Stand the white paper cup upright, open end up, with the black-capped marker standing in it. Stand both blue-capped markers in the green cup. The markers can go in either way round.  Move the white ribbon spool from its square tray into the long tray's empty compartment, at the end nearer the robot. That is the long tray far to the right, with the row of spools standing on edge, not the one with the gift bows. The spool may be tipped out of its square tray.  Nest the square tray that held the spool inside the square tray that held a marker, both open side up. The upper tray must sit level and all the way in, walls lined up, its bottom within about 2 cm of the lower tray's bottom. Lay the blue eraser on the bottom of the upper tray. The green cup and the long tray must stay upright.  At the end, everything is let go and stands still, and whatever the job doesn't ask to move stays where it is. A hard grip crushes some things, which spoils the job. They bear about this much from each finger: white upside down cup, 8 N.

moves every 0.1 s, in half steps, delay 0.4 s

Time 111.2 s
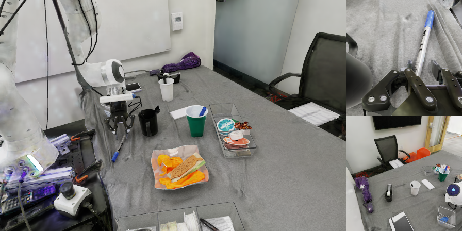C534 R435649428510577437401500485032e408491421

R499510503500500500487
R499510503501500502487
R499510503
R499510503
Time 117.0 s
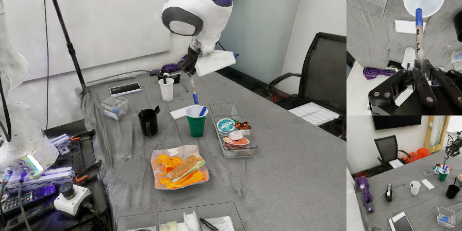C534 R513583446485581557408510462013e413487391

R517582503
R519586504
R521588505
R523588506
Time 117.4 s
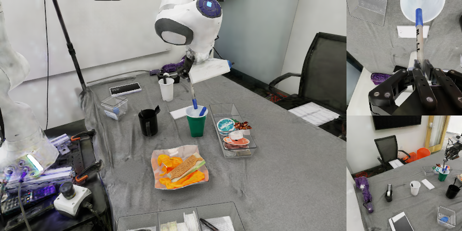C534 R513591446491582557405510471013e413487391

R523580506
R522572507
R523562509
R523556509
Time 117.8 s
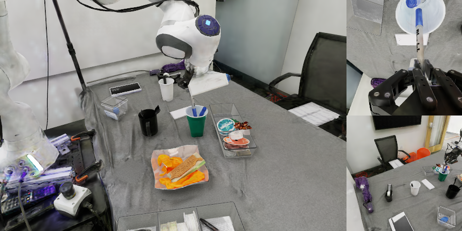C534 R513602445491582557405509472013e416490391

R523554509
R526554509
R524542510
R525530512
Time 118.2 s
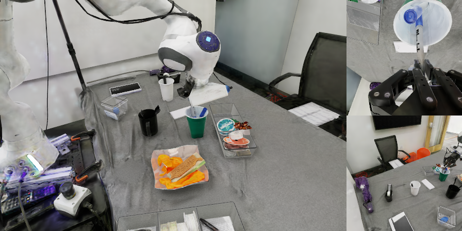C534 R513610444491582557405509472013e420493391

R525518512
R526512514
R526510514
R525512515
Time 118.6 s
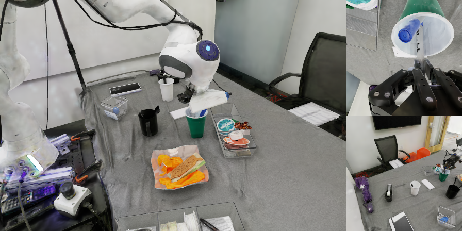C534 R513616444491582557404509472013e422495390

R521512512
R514512510
R509508506
R504502502
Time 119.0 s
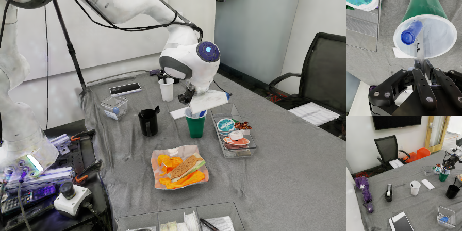C534 R514616444492582557405510472013e423496391

hold
hold
R498500497
R498500497
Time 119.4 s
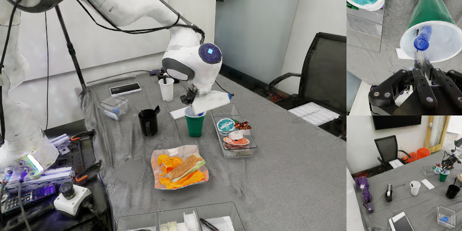C534 R516618445492582557405511472013e425497391

R498500497
R498500497
R498500497
R498500497
R498500497
R496500498498500501517
R496500498498500501517
R496500498498500501517
R497498499498500501509
hold
